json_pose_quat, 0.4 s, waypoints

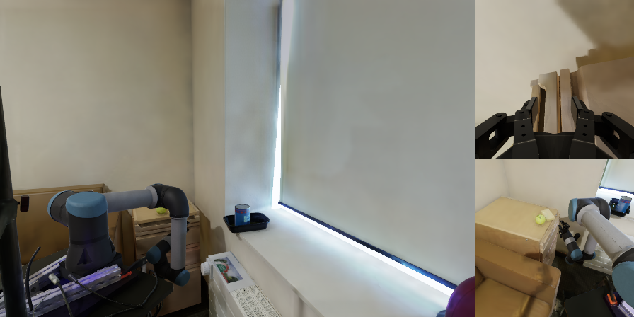R 634 99 -77, 99 3 16, 15 20 -97, 42. Camera -458 -813 531, 88 45 -13, 46 -89 1
{"arm": {"position": [0.634, 0.099, -0.077], "rotation": [0.598, -0.419, 0.493, -0.473], "gripper": 0.042}}

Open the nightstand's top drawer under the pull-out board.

{"arm": {"position": [0.635, 0.102, -0.083], "rotation": [0.599, -0.418, 0.493, -0.473], "gripper": 0.043}}
